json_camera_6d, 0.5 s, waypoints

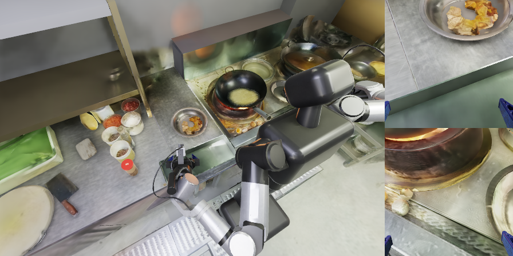R 766 -203 1159, -69 -5 72, 54 -70 46, 103. L -53 152 927, -7 -38 92, 100 -7 5, 103. Camera 1048, 0 -55 -84
{"right": {"position": [0.766, -0.203, 1.159], "rotation": [-0.482, -0.710, -0.513, 0.541, -0.702, 0.463], "gripper": 0.103}, "left": {"position": [-0.053, 0.152, 0.927], "rotation": [-0.044, -0.924, -0.381, 0.997, -0.067, 0.047], "gripper": 0.103}}

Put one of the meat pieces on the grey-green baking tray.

{"right": {"position": [0.766, -0.203, 1.159], "rotation": [-0.482, -0.710, -0.513, 0.541, -0.702, 0.463], "gripper": 0.103}, "left": {"position": [-0.075, 0.110, 0.978], "rotation": [-0.075, -0.959, -0.275, 0.993, -0.096, 0.066], "gripper": 0.067}}
